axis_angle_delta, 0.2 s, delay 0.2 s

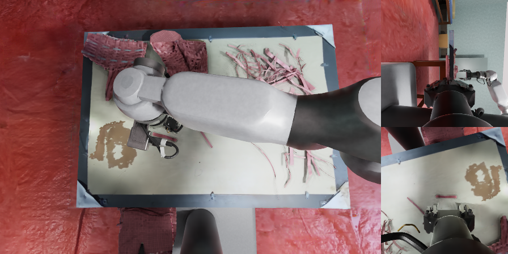R 372 112 41, -10 2 -99, 22 97 0, 56. L 1 192 -24, 99 1 -12, 12 0 99, 4. Camera 300 1 698, 12 4 -99, 0 -100 -5

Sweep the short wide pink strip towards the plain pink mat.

right position: -0.4 -0.2 -2.5; rotation: -0.20 -0.98 0.04 4.2; gripper: 5.5
left position: 0.0 0.0 0.0; rotation: 0.18 -0.98 -0.07 0.1; gripper: 0.0
